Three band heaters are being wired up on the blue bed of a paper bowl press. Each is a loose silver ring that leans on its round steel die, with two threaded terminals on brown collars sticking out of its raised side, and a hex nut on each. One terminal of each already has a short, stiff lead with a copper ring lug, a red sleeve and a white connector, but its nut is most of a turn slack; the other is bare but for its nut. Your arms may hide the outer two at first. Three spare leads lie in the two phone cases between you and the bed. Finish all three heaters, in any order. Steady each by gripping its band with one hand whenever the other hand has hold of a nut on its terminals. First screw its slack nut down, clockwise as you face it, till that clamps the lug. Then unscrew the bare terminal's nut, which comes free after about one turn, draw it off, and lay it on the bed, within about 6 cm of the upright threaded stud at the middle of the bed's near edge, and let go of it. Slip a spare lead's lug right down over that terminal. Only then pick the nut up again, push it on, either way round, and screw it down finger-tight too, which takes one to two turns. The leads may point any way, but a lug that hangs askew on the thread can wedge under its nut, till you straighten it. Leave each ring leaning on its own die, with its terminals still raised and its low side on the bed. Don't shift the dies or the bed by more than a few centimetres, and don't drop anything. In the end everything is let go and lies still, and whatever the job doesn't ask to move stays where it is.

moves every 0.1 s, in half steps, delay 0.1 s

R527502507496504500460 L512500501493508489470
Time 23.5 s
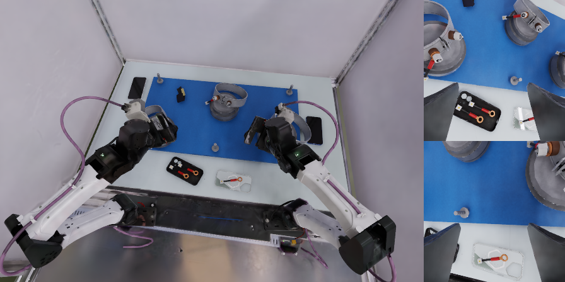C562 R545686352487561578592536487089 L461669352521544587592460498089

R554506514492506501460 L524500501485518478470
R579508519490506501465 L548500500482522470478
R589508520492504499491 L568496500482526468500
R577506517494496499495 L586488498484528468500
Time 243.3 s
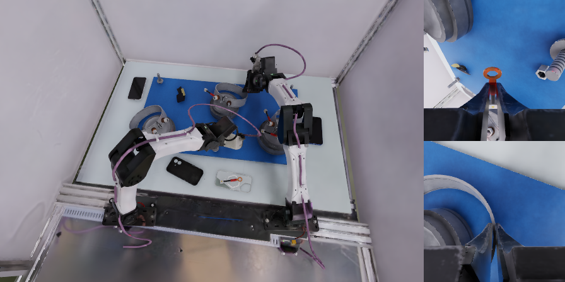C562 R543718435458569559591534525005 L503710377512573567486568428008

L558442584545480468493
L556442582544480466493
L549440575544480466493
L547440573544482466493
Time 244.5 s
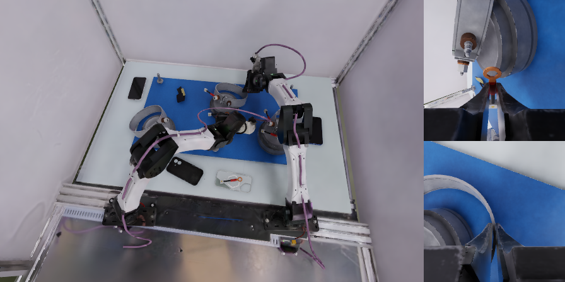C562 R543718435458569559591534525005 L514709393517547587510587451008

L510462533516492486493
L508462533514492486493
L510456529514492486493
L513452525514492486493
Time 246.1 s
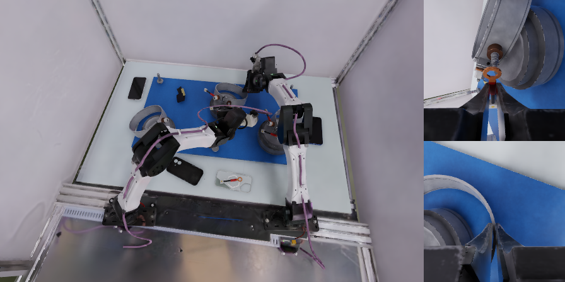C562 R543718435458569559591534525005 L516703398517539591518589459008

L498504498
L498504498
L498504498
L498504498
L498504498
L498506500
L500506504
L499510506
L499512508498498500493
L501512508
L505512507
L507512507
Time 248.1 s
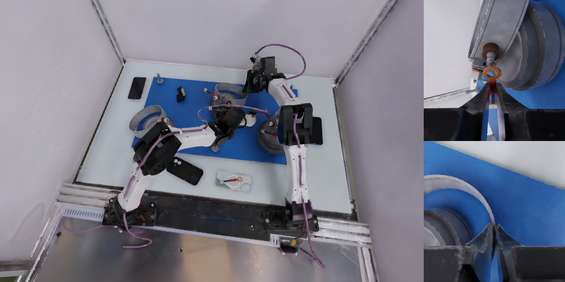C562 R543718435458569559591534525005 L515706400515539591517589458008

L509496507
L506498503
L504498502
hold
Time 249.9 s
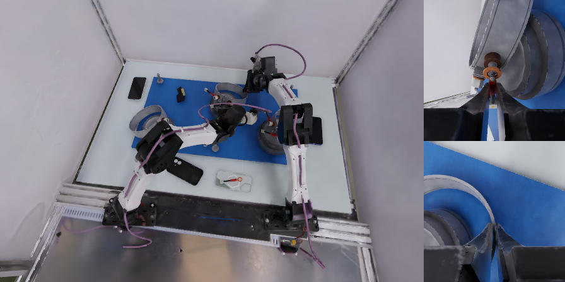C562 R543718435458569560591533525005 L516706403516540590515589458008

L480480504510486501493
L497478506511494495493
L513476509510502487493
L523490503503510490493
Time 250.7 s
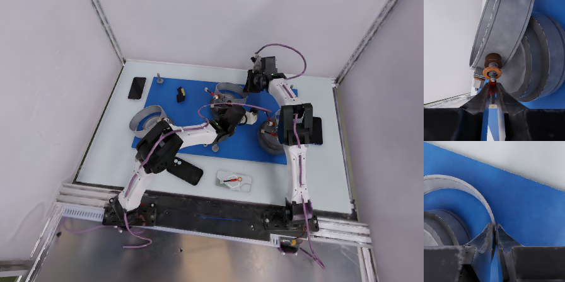C562 R543718436459569560591533525005 L517706403518540590516589458008

L473514495496490515493
L476498501505486507493
L477484507512482501493
L497480510511492493493
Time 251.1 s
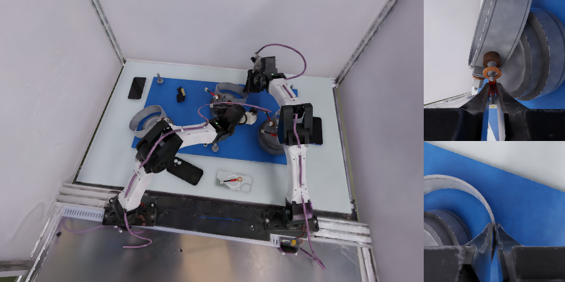C562 R543718436459569560591533525005 L516706404516540590515589458008

L513478510510500487493
L523490505503508490493
L530502500495516493493
L517514494490514501493
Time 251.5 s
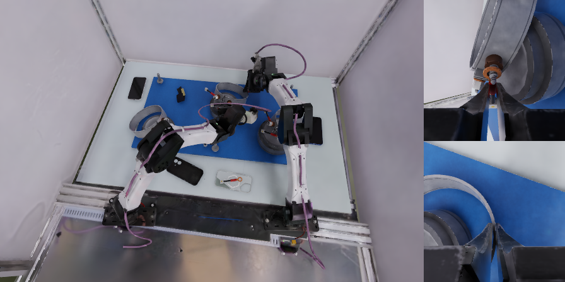C562 R543718436459569560591533525005 L517706404517538591517590459008

L505526489487510510493
L489518493491498513493
L473510495496488515493
L476496503505484507493
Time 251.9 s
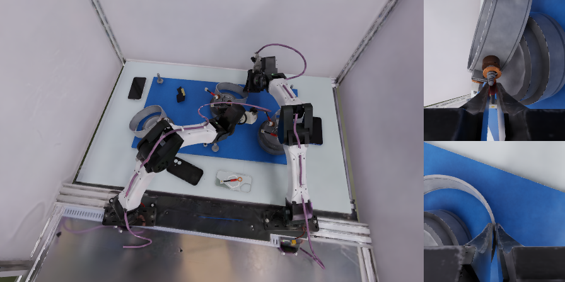C562 R543718436459568560591533525005 L517707405517541590514589457008

L477484509512482501493
L495480511511490493493
L507478511511498489493
L511478511509500487493
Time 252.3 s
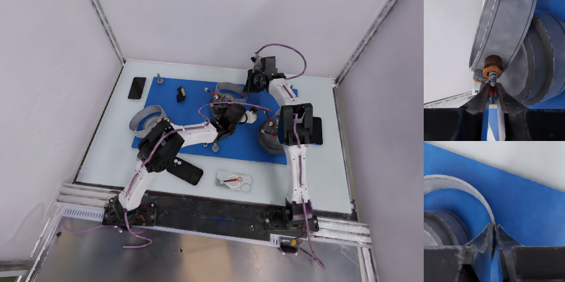C562 R543718436459568560591533525005 L517707405516538591516590459008

L513486507505504491493
L512492503501506494493
L512498501499506494493
L512502499496508497493
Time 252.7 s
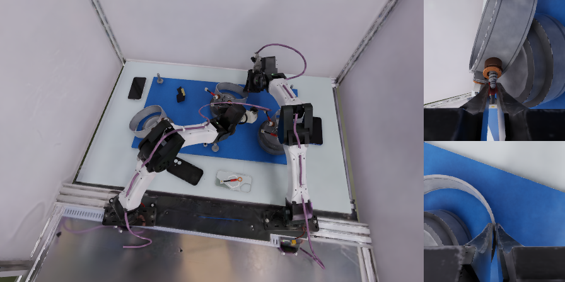C562 R543718436459568560591533525005 L517707405517538591516590459008

L504502500498504500493
L498500498498500502493
L498500496
hold
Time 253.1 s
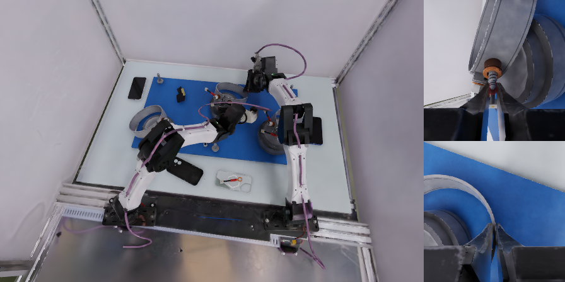C562 R543718436459569560591533525005 L517707406517539591516590459008

hold
hold
hold
hold
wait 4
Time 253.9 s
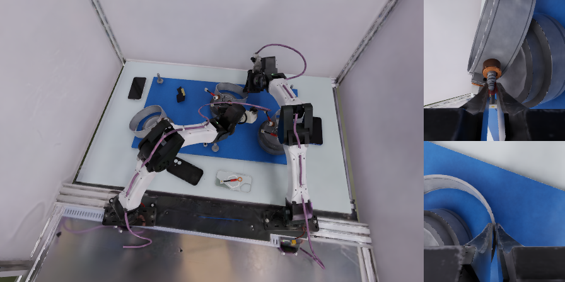C562 R543718435458569560591533525005 L517707406517539590515589458008

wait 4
L498496500500500500521
L498498500500498500521
L498496500500500500519
L500496500
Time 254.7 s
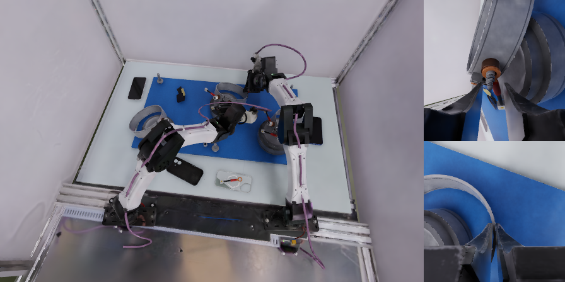C562 R543718435458569560591533525005 L517708405517540590515589458028

hold
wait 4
L500492484
L502486469
L496486464498494484500
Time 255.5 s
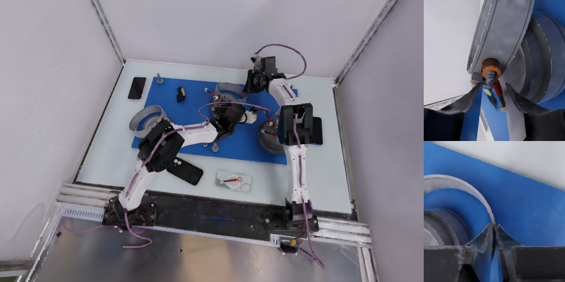C562 R543718435458569560591533525005 L517708405516540590515589458028

L489484461494488468500
L478486466483480460500
L469490474471476459500
L464500470461474462500
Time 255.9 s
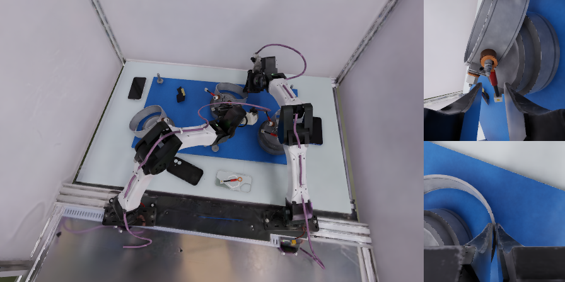C562 R543718435458569560591533525005 L516706400517542589528585455028

L462510468456474465500
L462512466452474466500
L459514463452472466500
L458516455450470466500
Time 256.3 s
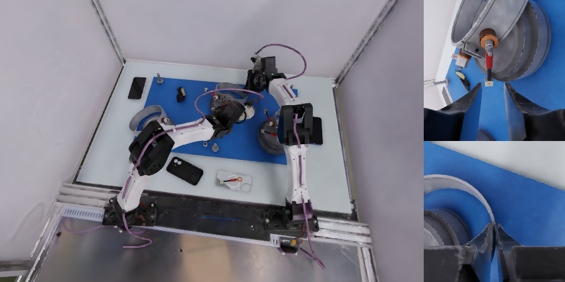C562 R543718435458569560591533525005 L512707396513556582545570444028

L460516450450468468500
L459516446450468470500
L461514444452466471500
L459514442452464471500
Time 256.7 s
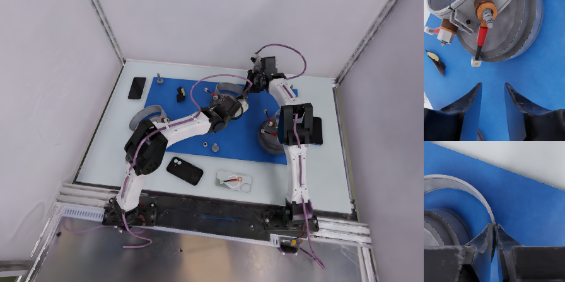C562 R543718435458569560591533525005 L507709390510571570562551440028

L461512442452462471500
L463512440453460473500
L465510440453458475500
L466510438455456477500
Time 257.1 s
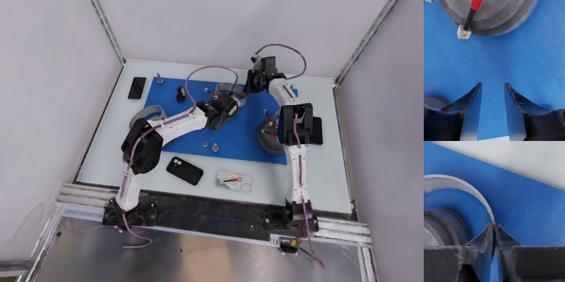C562 R543718435458569560591533525005 L502712383507582556576532444028

L468510437455456477500
L468512437455454479500
L471510439455454481500
L475508443458452483500
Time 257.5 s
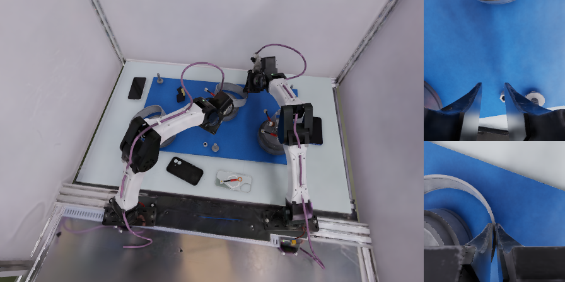C562 R543718435458569560591533525005 L498714375505592540590514458028

L479508444458452483500
L481516444456450487500
L482520448457452491500
L485520458463462494500
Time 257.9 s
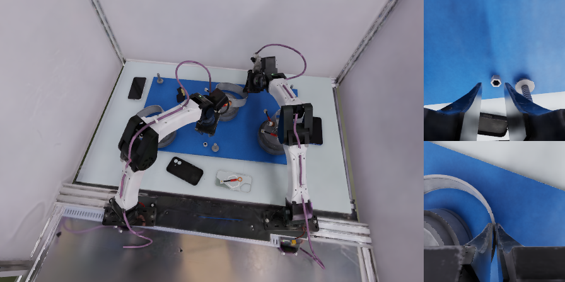C562 R543718435458569560591533525005 L497714371505596529597503474028

L485530461464464498500
L485540461462466503500
L484542464460466503500
L484542468460466505500
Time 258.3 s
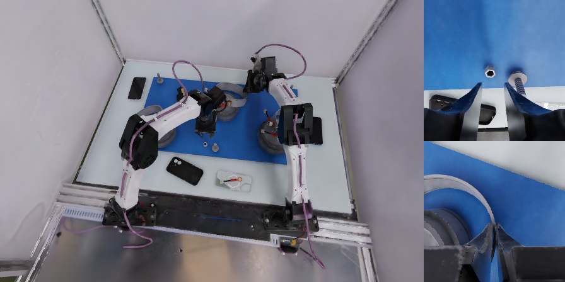C562 R543718435458569560591533525005 L497715369504598519599498489028

L482540470460464505500
L485538472460466505500
L484532470466474506500
L484526470472482505500
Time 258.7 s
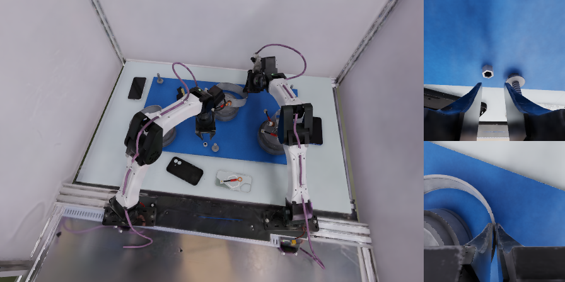C562 R543718435458569560591533525005 L497718368503600509600497503028

L485520472479488507500
L487518475483492506500
L487518479485494506500
L488518481485494506500
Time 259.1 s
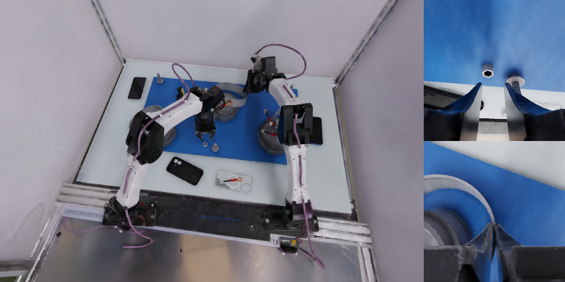C562 R543718435458569560591533525005 L496718367502600506600497506028

L488518483486496504500
L489512489490498503500
L491506493
L496502497
